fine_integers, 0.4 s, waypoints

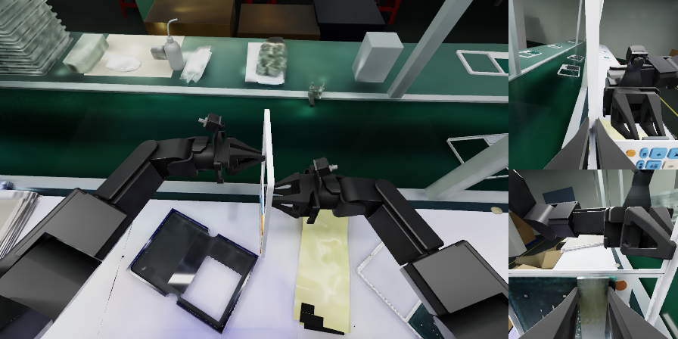R 413 -14 213, 1 100 0, 98 0 -18, 28. L 490 8 243, 0 -100 0, -98 -1 19, 6. Base. Camera 220 23 651, 50 -1 -86, 0 -100 1
41267,-1366,21263,-12934,-10676,-10757,2818,48995,803,24251,12964,-10679,10729,550,0,0,0

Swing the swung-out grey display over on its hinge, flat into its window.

41644,-1998,21230,-11151,-11440,-9342,0,48781,704,24237,12912,-10698,10797,0,-25,10,12
